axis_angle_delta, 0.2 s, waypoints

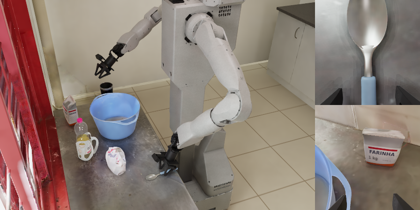R 484 -315 290, 77 28 -58, 34 -94 -1, 44. L 296 372 24, 41 3 -91, 10 -100 1, 50. Base. Head 0 61. Camera 755 1528 1307, -28 -77 -56, -94 34 0

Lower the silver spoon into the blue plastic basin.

right position: 0.0 0.1 0.0; rotation: 0.65 0.56 -0.51 0.5; gripper: 4.5
left position: 0.0 0.0 -1.0; gripper: 1.0
base: -0.1 0.0 0.1
